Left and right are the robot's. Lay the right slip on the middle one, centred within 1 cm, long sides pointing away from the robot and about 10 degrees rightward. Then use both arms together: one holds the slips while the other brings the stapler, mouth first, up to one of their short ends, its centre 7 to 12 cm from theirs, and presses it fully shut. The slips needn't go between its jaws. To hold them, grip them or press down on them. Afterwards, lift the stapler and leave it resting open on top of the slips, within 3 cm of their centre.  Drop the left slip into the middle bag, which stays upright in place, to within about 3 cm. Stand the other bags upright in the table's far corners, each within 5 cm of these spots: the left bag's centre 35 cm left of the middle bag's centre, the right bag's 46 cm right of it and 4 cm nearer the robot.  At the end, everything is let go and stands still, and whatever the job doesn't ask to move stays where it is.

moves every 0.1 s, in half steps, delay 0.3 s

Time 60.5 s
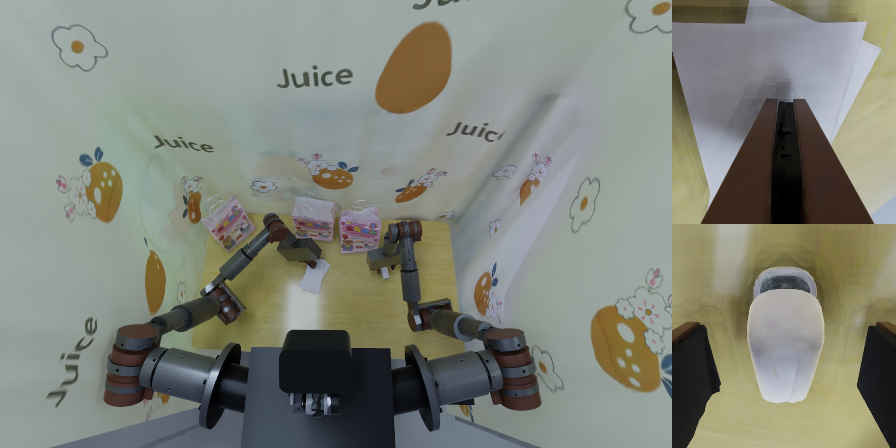C567 R548821341504599486597499525053e568786287 L478824344545585472586450489000e397781308

R500500500500500500491
R500500500500500500491
R500500500500500500491
R500500500500500500491
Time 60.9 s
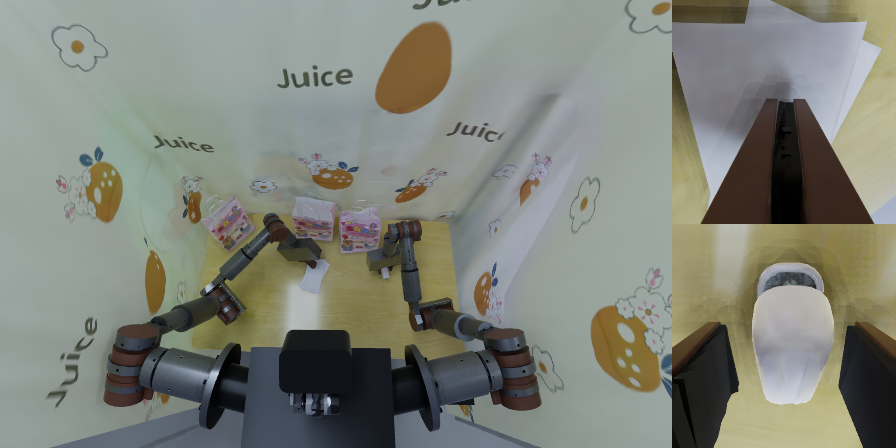C567 R547822340504599485597500526037e569787287 L478824344545585472586450489000e397781308

R500500500500500500491
R500500500500500500491
R500500500500500500491
R500500500500500500495
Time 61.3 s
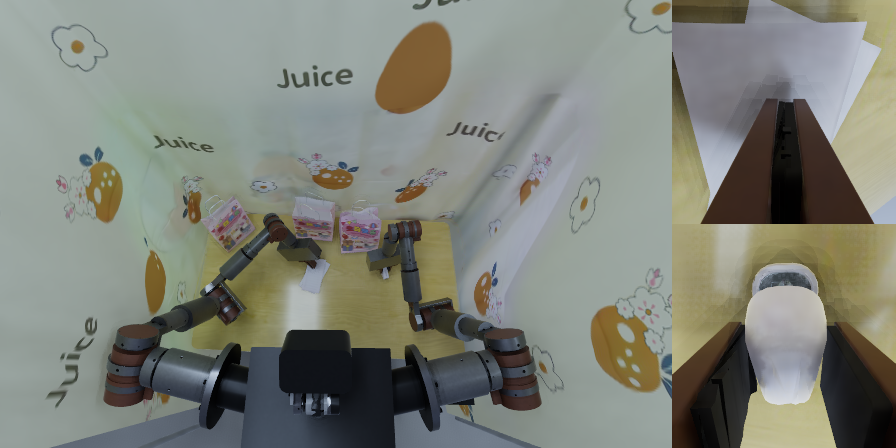C567 R547822340504599485597500526024e569787287 L478824344545585472586450489000e397781308

R500500500500500500495
R500500500500500500495
R500500500500500500506
hold
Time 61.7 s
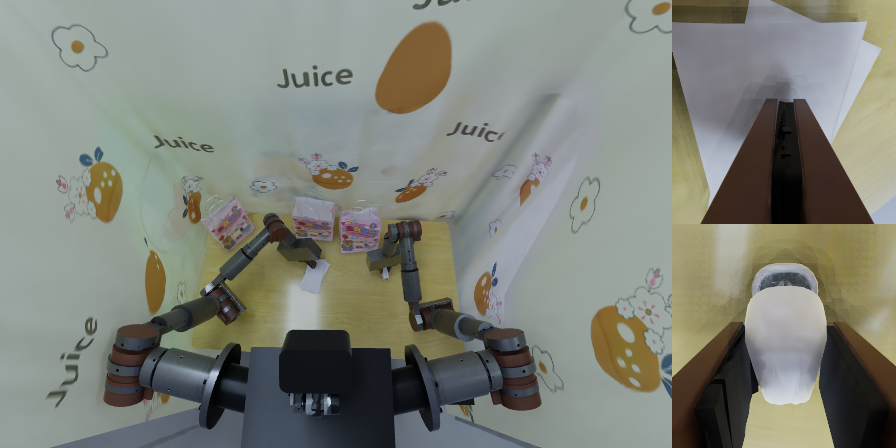C567 R547822340504599485597500526023e569787287 L478824344545585472586450489000e397781308

hold
R500486500
R500470500 L500502500
R473474490502504500500
R446486476502508500500
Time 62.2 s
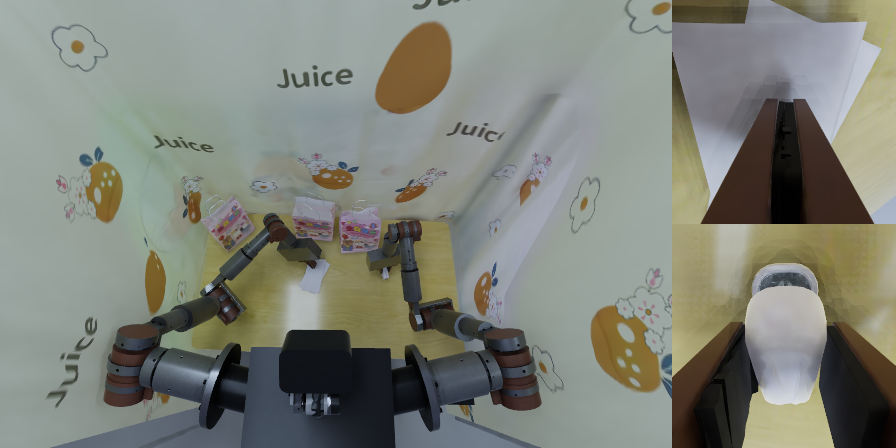C567 R547822340504599485597500526024e569786287 L478824344545585472586450489000e397781308

R428494464500510500500 Le485494511
R417496458498514500500 Le483494513
R406498453500514502500e457488470
R402500451500514502500e463490472
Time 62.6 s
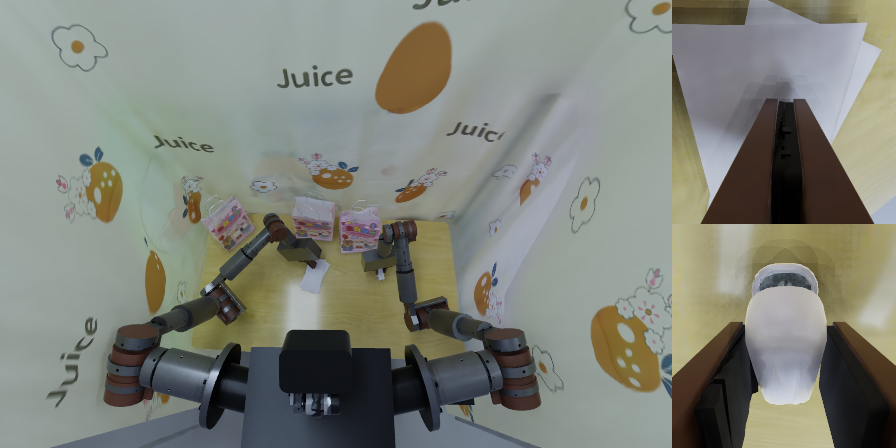C567 R542817338504599486597500522024e565785287 L478824344546585472586450489000e397781308

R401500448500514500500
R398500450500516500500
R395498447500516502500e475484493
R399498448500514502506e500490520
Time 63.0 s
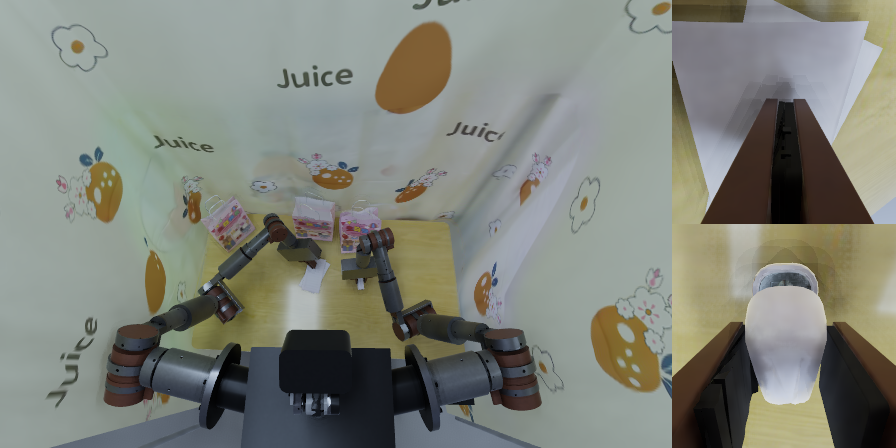C567 R520817327502599486600499509023e554782280 L478824344545585472586450489000e395780309

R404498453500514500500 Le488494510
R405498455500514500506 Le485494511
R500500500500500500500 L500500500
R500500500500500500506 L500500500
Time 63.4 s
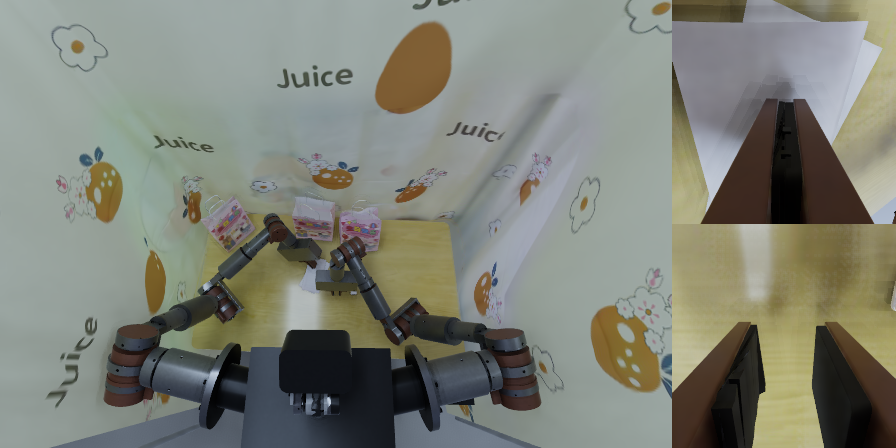C567 R498817316500599485600500495018e549779278 L478824344546585472586450489000e395780309

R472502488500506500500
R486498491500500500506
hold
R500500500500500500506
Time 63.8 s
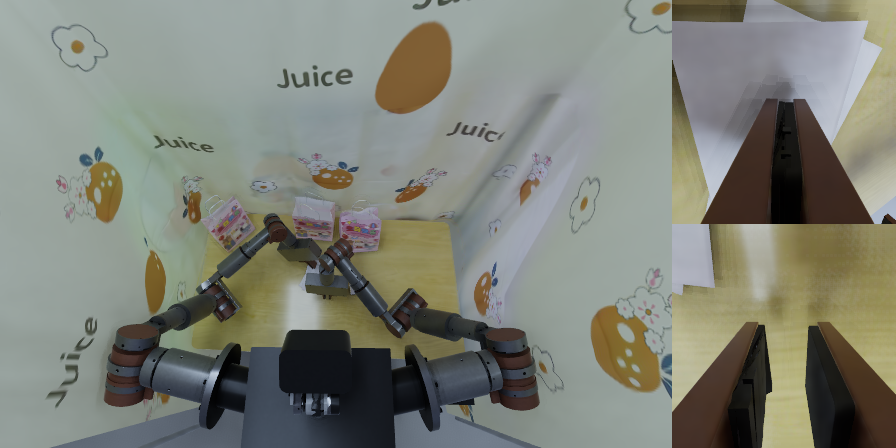C567 R490817312499599485600500491013e549777282 L478824344546585472586450489000e394780310

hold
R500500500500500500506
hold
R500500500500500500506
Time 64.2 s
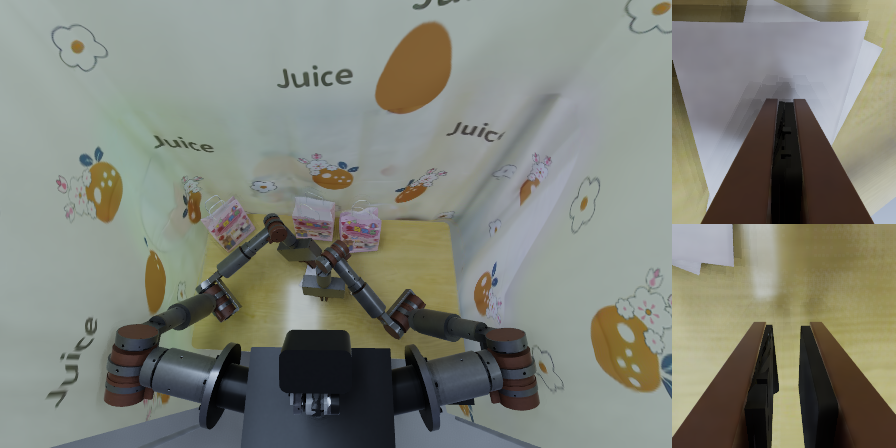C567 R489817312499599485600500491008e548777282 L478824344545585472586450489000e393780311

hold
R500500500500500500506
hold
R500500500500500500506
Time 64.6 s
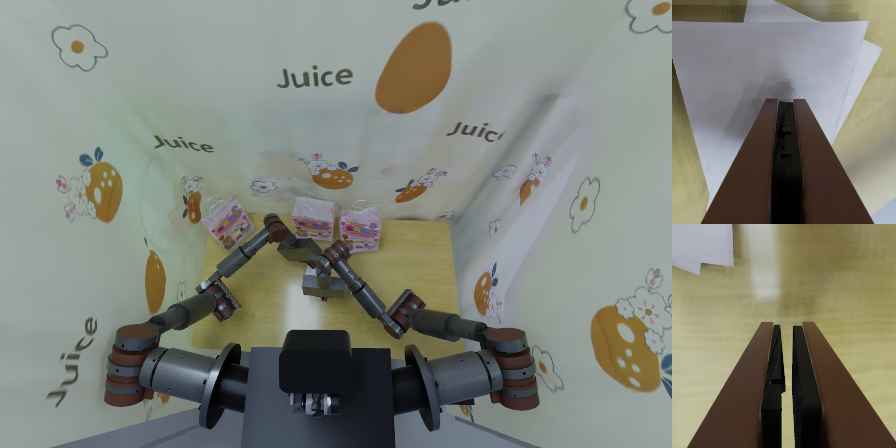C567 R489817312499599485600500491003e548777282 L478824344545585472586450489000e393780311

hold
hold
R532480515502498500535
R563460530504496501535
R579474541510492500534
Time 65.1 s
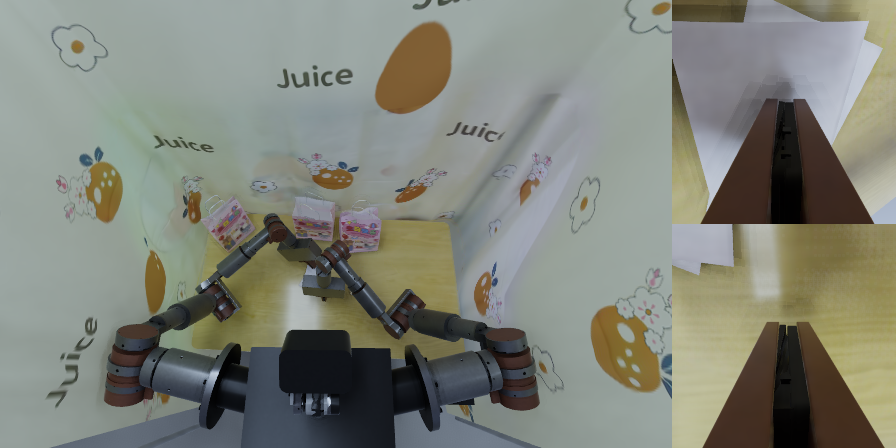C567 R489817312499599485600500491000e549777282 L478824344545585472586450489000e393780311

R588492545516486499518e587524551
R594500549517486497523e597522553
R597500551517486497519
R553498528510492500500
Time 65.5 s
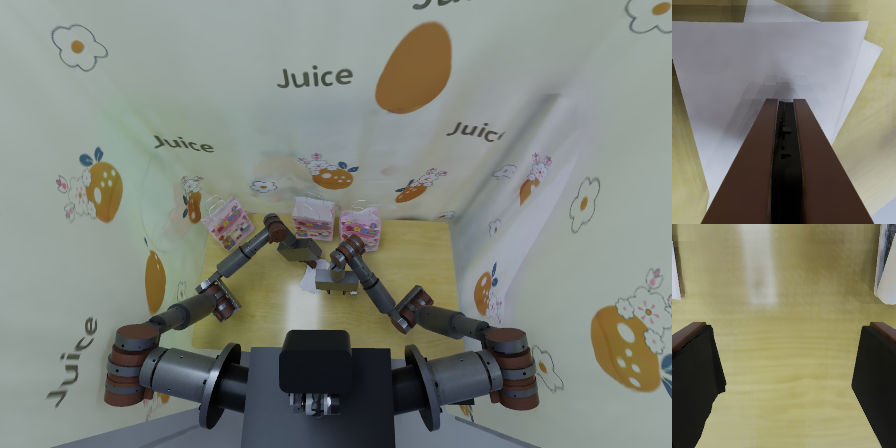C567 R502812318499600490600501496051e556780287 L478824344545585472586450489000e393780311

R513500507
hold
hold
R498522498500496500495
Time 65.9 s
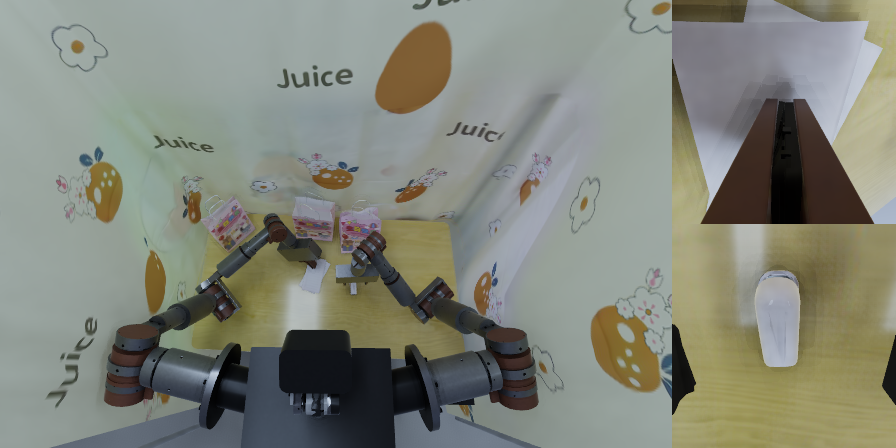C567 R517811326500600500600500504072e571783294 L478824344545585472586450489000e393780311

R497542495500492500495
R497544493498494500492
R499538496498498500492
R500536498500500498492
R502536498500500498492
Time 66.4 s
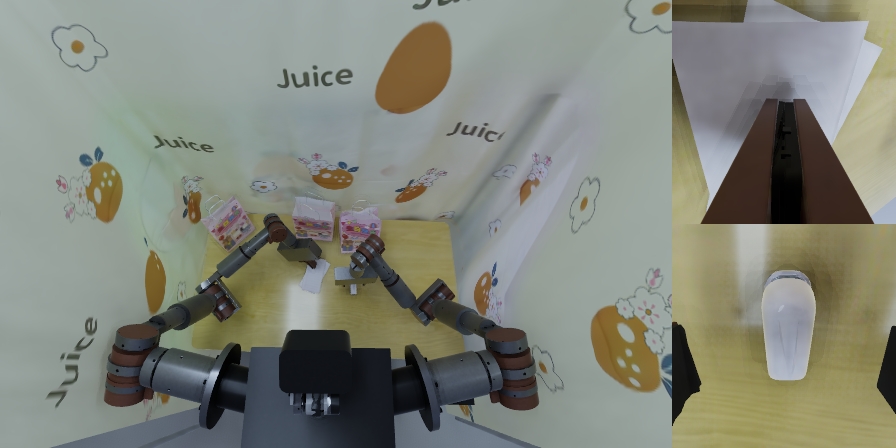C567 R516815325499600500600501507068e573784292 L478824344545585472586450489000e393780311

R502526498500500500492e516504501
R500518498500500500492e515502505
R502510500500500500492
R500502500500500500492
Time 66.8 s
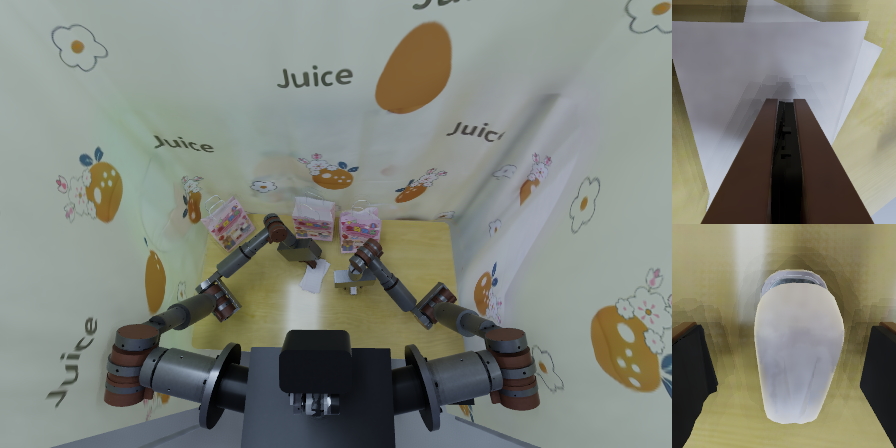C567 R516823325500600500600500508055e575786289 L478824344545585472586450489000e393780311

R500500500500500500492
R500500500500500500492
R500500500500500500492
R500500500500500500492
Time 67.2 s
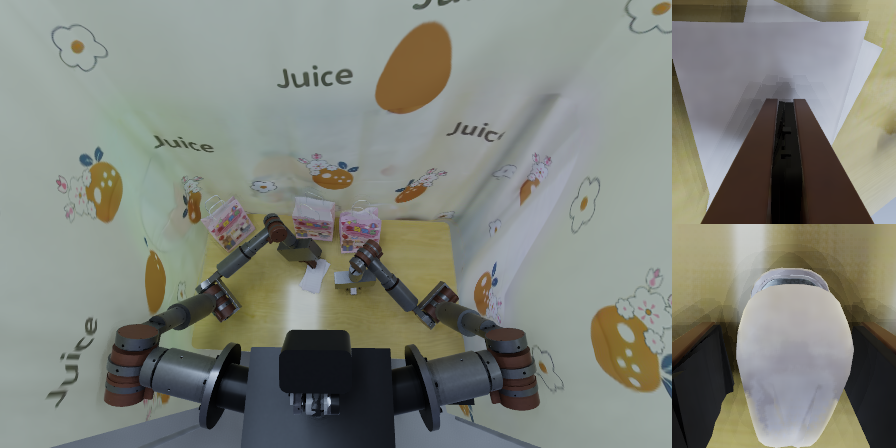C567 R516826324500600500600500508041e577787290 L478824344545585472586450489000e393780311

R500500500500500500492
R500500500500500500492
R500500500500500500492
R500500500500500500492
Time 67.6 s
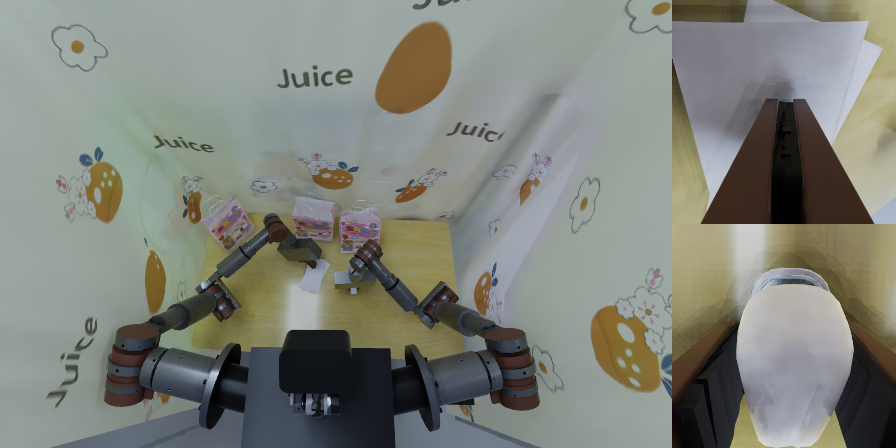C567 R516826324500600500600500508030e577787290 L478824344545585472586450489000e393780311

R500500500500500500495
R500500500500500500495
R500500500500500500506
hold
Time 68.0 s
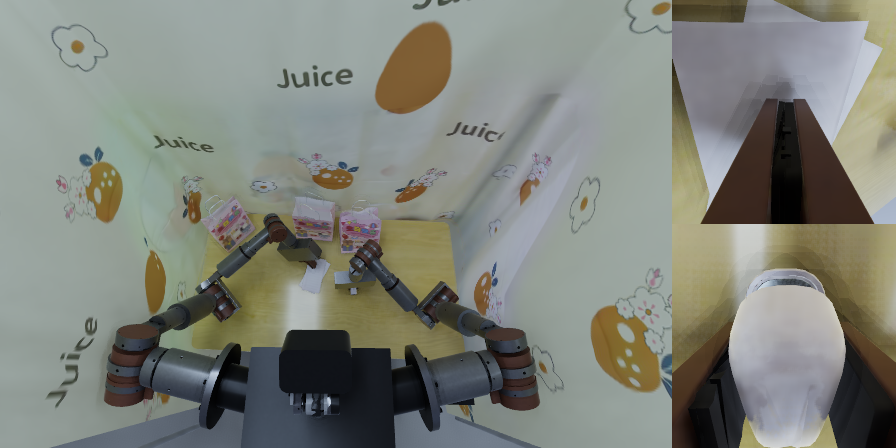C567 R516826324500600500600500508025e577787290 L478824344545585472586450489000e393780311

hold
hold
R484496488500502500500
R466492476500506500500 L500502500
